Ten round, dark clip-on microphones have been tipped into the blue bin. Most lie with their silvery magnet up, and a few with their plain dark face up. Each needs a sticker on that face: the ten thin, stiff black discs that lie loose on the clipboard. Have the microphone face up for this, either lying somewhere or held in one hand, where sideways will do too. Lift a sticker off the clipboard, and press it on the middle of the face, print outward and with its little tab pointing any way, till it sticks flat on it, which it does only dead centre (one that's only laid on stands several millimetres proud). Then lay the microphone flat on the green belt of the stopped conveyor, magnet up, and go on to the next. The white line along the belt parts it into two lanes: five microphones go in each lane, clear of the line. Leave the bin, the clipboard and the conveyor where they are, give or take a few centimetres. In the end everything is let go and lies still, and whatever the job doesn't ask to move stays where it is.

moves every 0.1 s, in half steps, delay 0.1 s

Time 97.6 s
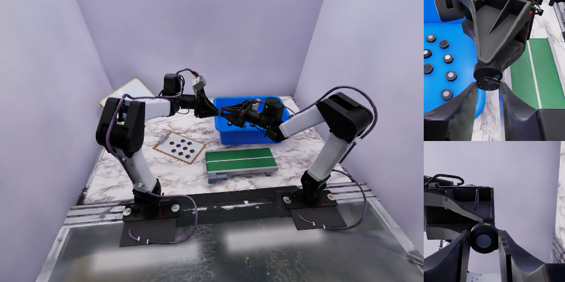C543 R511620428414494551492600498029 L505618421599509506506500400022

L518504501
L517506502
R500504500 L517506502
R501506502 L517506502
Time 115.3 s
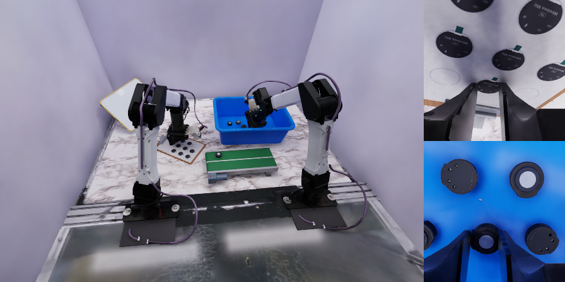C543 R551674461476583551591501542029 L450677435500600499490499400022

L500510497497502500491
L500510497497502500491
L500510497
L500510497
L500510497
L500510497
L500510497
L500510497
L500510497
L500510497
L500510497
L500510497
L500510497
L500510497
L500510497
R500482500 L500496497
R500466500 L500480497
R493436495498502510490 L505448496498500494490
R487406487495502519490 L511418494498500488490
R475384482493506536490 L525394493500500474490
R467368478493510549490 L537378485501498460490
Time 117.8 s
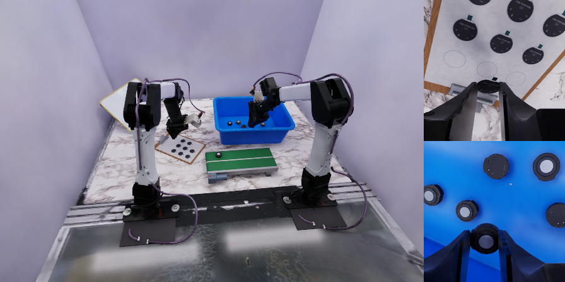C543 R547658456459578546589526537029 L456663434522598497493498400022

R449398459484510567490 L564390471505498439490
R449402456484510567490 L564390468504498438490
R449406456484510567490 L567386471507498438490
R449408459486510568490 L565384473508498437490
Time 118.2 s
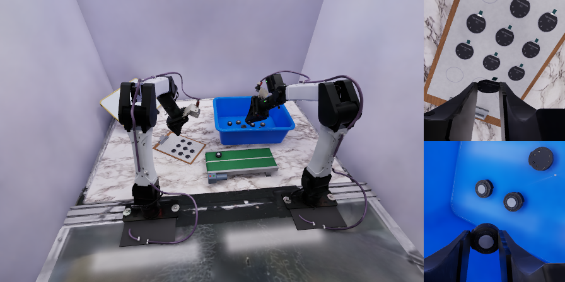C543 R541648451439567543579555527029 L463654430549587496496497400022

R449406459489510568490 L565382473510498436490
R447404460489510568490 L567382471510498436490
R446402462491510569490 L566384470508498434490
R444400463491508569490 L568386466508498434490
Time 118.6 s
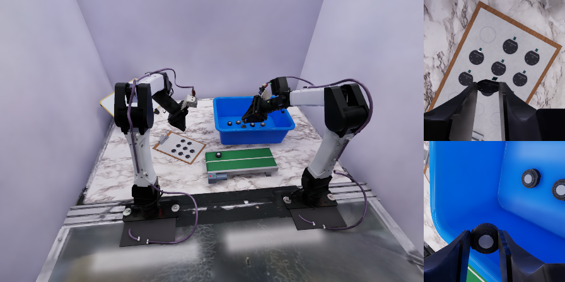C543 R536642445428555542565574517029 L470645429568574498499499400022

R443402461493508570490 L565390463506496434490
R442402460493506570490 L564392461506496434490
R438402455494506569490 L563390467506496434490
R439400454495506571490 L564388471507496432490
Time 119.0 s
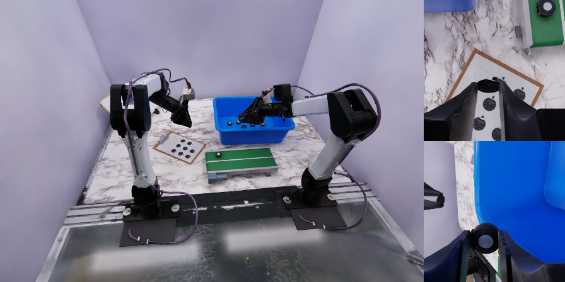C543 R531637440418537545544590506029 L477637425585553500501498400022

R441398455497508569490 L564390474507496435490
R443396458497510569490 L565390476508496437490
R451398468499512562490 L566396480510496443490
R457402476501512558490 L570398485513500449490
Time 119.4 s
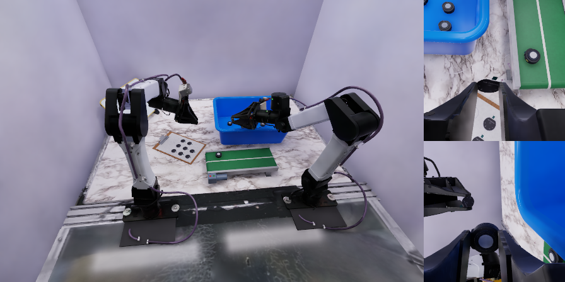C543 R522632432412518545519598497029 L485630422595530505506495400022

R474416490504512543490 L555408492514504463490
R479432496505510535490 L550418501514506473490
R483448501503508526490 L547430501513506481490
R480462498501506520490 L545444495511504486490
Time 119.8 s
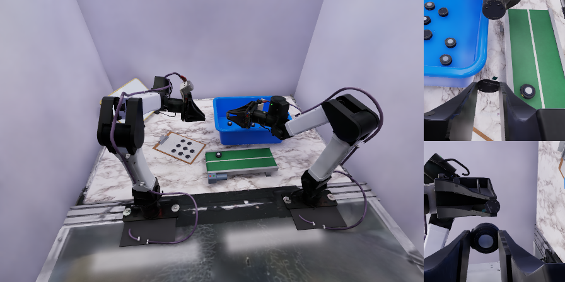C543 R517624429412502548500600497029 L492624422599515507508495400022

R482472494498506517490 L541448490512504490490
R489476496500506513490 L528450493514502491490
R489478499500504510490 L520450496516500495490
R486480501502504509490 L517458496515498496490
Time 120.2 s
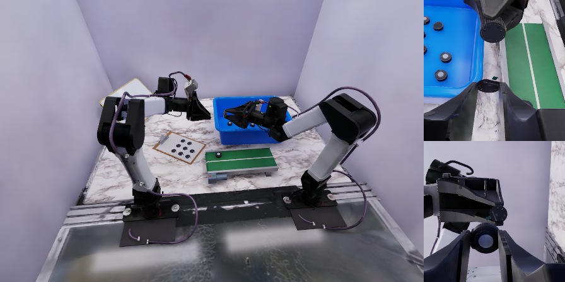C543 R515622428413498549495600496029 L497622422599511504505494400022

R483480501501502507490 L521466494513498497490
R479478499501502507490 L523470494512498498490
R480474501503502507490 L522468495512498498490
R483472504503502507490 L516468497512498498490
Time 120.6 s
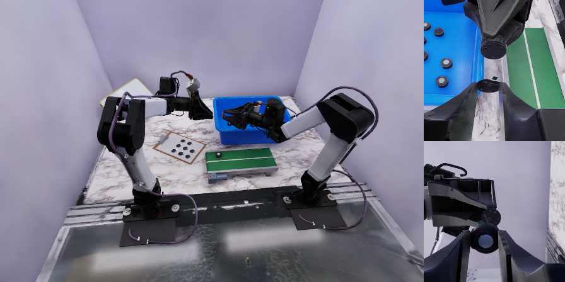C543 R512623427413498549495600495029 L500622422599510504504495400022

R488470507503502507490 L510470497510496500490
R493466508506502508490 L506472498510496500490
R493462508508502509490 L506472498509496498490
R492462506508502509490 L505472496509498498490
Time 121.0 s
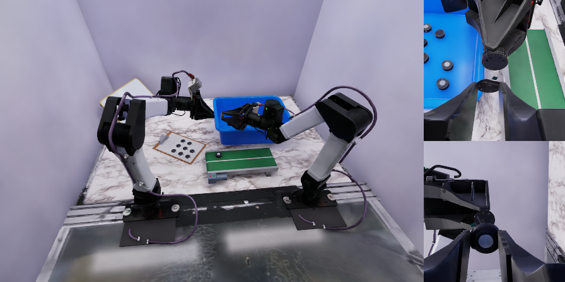C543 R512624427413499550496600494029 L501621422599510504505496400022

R494462505508502509490 L505472496509498498490
R494464505506502508490 L503474495509498498490
R497476503505500506490 L503476495509498498490
R500486500 L502482496507500499490
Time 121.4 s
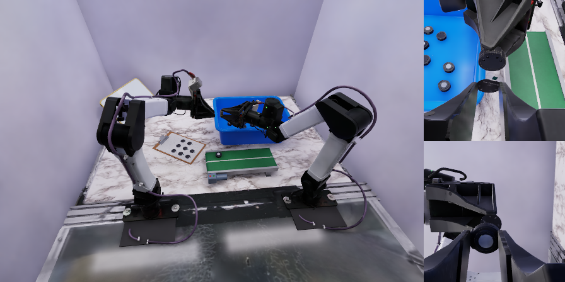C543 R511620428414495550493600497029 L502619422599509506506498400022

R502494499 L500494497
L498504501
L498506501
L498506501
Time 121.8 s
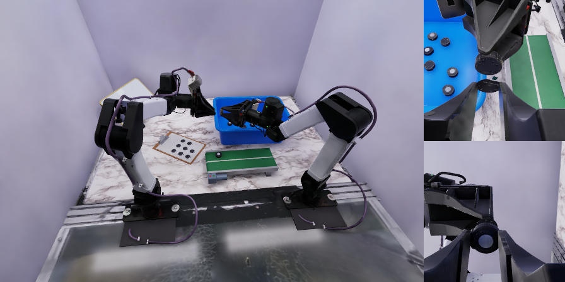C543 R511619428414494550491600497029 L502617421599509506506500400022

L498506501
L500504503
L500504503
hold
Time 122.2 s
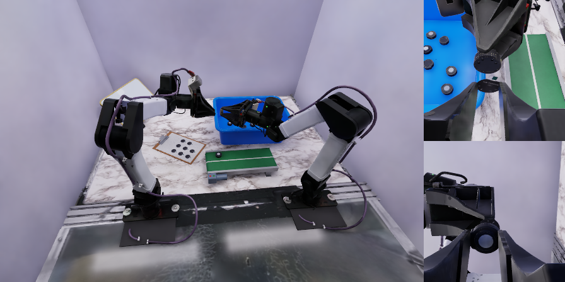C543 R511619428414494550491600497029 L502618421599509506506500400022

hold
hold
hold
L500496503
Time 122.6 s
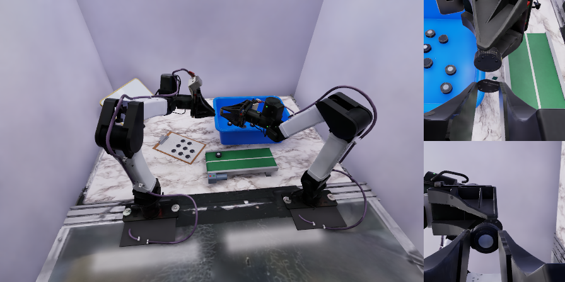C543 R511619428414494550491600497029 L502618421599510506506499400022

L498494501
L500494500
hold
hold
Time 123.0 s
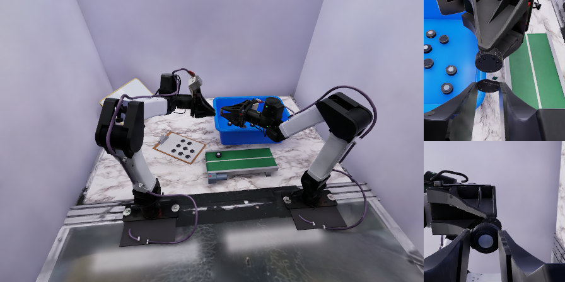C543 R511619428414494550491600497029 L502618421599509505506499400022

hold
L503498500
L506498501
L508498501
L513498500
L511498501
L511498501
L508498504
L507498505
L505498503
L505498503
L505500503
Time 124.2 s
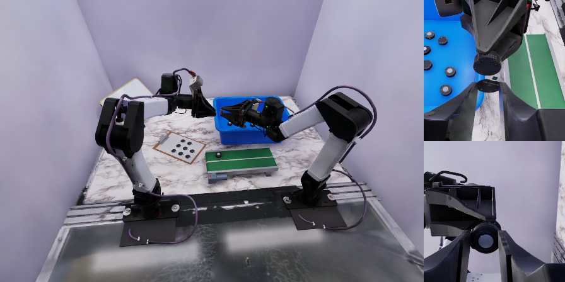C543 R511619428414494550491600497029 L503618421599509505505499400022

L504500502
hold
hold
hold
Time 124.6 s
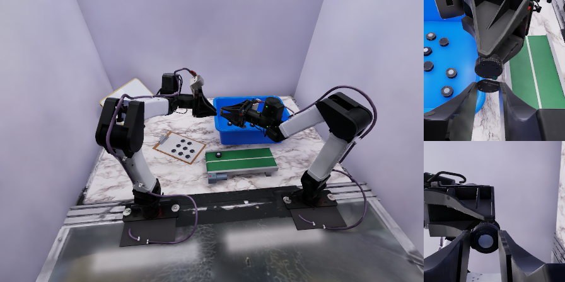C543 R511619428414494550491600497029 L503618421599509505505500400022

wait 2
L504502499
L507500499
L512502498
L513502500
